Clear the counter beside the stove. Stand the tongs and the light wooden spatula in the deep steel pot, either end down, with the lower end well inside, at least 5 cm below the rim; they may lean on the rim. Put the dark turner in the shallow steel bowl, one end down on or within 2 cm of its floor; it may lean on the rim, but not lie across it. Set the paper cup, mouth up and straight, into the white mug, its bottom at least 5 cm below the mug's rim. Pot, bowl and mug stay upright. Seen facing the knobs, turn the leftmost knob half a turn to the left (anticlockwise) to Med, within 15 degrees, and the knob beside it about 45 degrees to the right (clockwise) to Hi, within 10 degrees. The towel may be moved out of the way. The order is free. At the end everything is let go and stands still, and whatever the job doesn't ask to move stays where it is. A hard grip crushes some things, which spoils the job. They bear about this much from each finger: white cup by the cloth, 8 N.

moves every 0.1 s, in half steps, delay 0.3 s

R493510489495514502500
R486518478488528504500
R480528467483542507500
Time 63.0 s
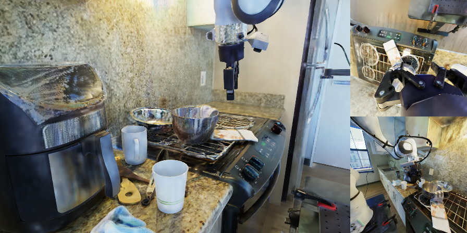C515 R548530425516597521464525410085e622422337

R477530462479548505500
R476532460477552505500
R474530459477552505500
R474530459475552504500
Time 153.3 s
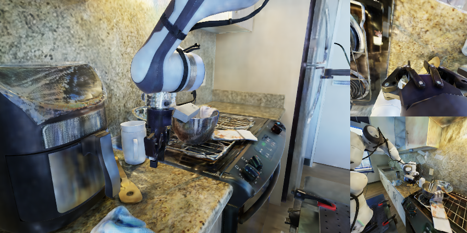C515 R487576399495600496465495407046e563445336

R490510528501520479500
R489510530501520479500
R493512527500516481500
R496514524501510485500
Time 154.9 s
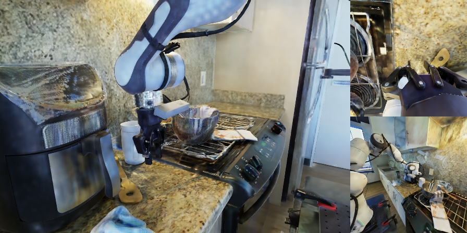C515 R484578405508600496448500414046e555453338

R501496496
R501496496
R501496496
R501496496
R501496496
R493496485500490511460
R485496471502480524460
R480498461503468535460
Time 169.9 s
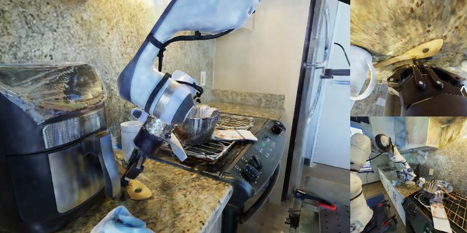C515 R463587389450586490515497401011e559451349

R538518501506502483500
R542514496505502485500
R554514491504502482500
R563514490504502482500
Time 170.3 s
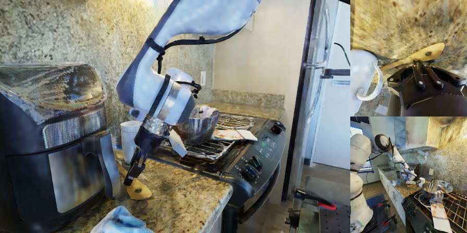C515 R465588391456590493513498401011e558451347

R573514492504502482500
R579514492504502482500
R585514494502502482500
R587512494502504482500
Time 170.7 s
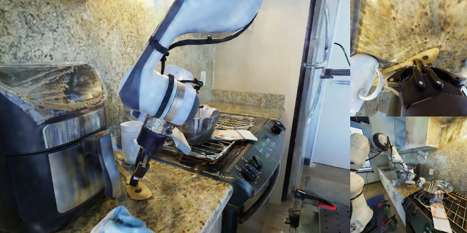C515 R470588390462592494512499401011e559450344

R587510493502504482500
R588508491502502482500
R577502491503502484500
R568498492503502486500
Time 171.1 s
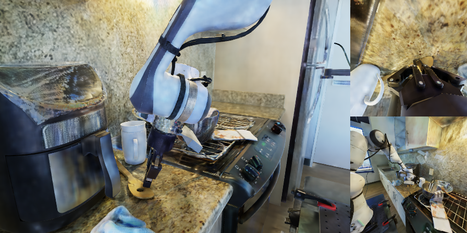C515 R481589390470595496510499401011e562446342

R545490493501502492500
R521480495
R495454507499504496534
R476428519499508496534
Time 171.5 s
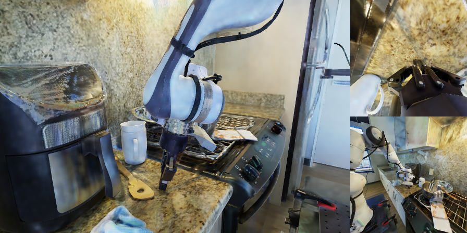C515 R491590389477597497509499400011e564444340

R467430529496520492531
R462444535496532488522
R461464539495538483513
R461480544496542482500
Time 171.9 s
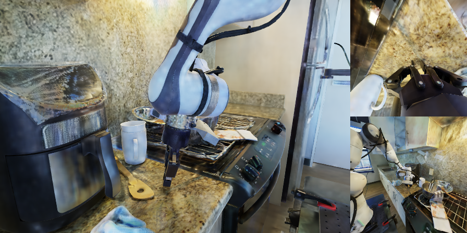C515 R494586389481598498507500400023e567441338

R457492549499544478500
R456498552500544477500
R459504543502530482500
R458504542503526484500
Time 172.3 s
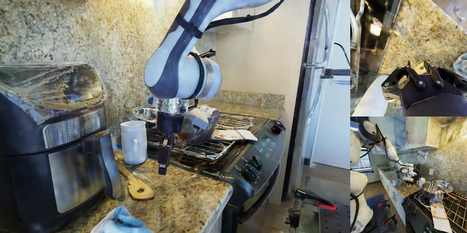C515 R492578393487599497489495401046e569440337

R461504537503524484500
R462502535503524484500
R464500530502516488500
R464500530501514490500
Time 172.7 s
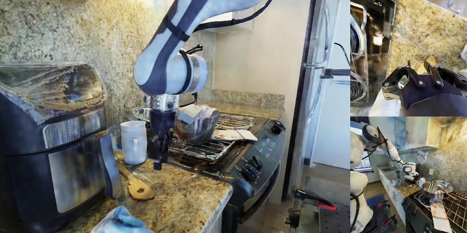C515 R490578398496600496468495405046e564444336

R467500529501516490500
R468500531502518488500
R467500533502518488500
R469502527501512490500
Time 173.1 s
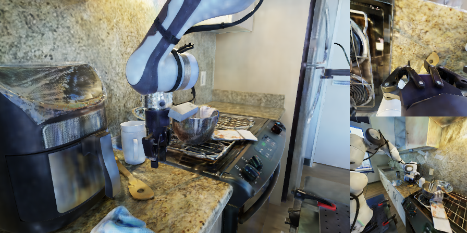C515 R488577400502600495458496409046e560448336

R471504522503504492500
R475504517
R476504513
R478502509
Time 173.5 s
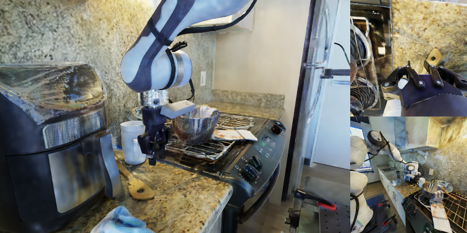C515 R487577403505600494450497413046e558450336

R478502509
R480502510
R485502507
R492502506
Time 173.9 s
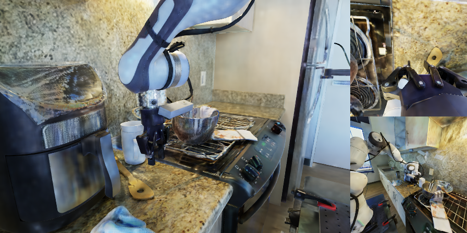C515 R486577403507600494449499414046e557452336

hold
hold
R501498498
R501496496
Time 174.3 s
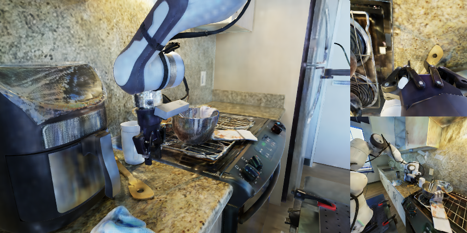C515 R483578405508600496450500413046e555454336

R501496496
R501498496
R501498496
R501498496
R501498496
R501498496
R488498492506504513492
R474500489512506526492
R461502484519508536495
R459506477521508541500
R462506474523508544500
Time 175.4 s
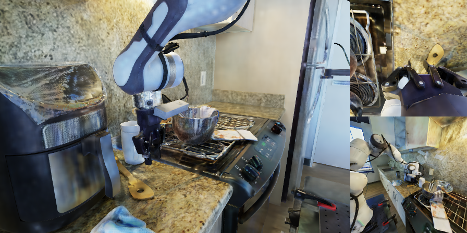C515 R482577405506600497450500414040e555454336

R466504477523506544500
R482500485517504531500
R489498490515502529500
R489494496516502527500
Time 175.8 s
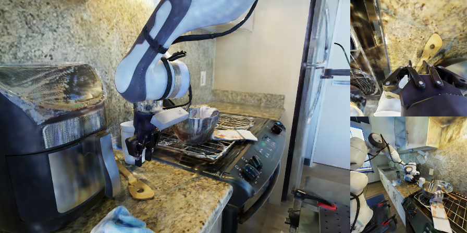C515 R474578403487599507445499416038e557452333

R489494496516502527500
R496496499514500520500
R499496502513500517500
R499494504513500517500
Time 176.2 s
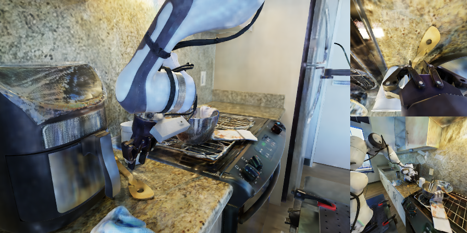C515 R469579401474595514443497418038e557451331

R497494503512502519500
R499496504513502517500
R504496506511500512500
R508494507508500507500
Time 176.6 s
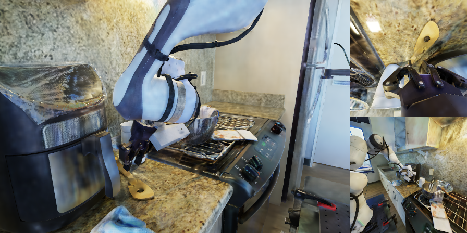C515 R467579400466592519443496418038e557451332

R511494510508498503500
R511494510508498503500
R511496510508500501500
R512498508506500500500
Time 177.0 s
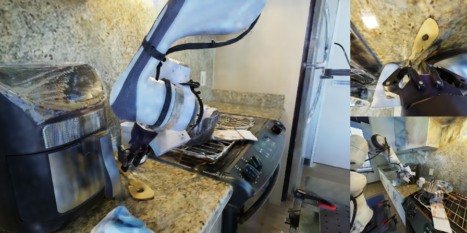C515 R465580399460589522442494419038e557451335

R512500508
R513502505
R512502502
R509502499
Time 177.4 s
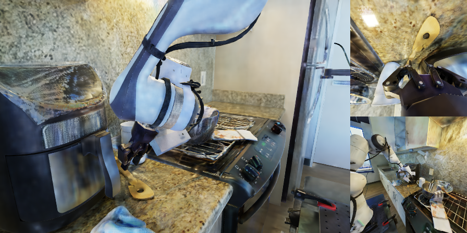C515 R465579400459588523442494419038e557451336

R505500498
hold
hold
hold
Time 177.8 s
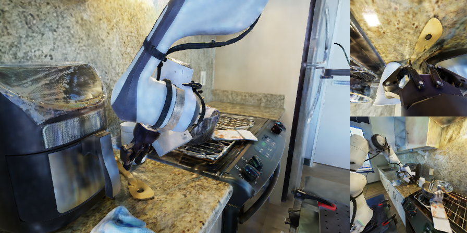C515 R466579401459588524442496418038e557451336

hold
hold
hold
hold
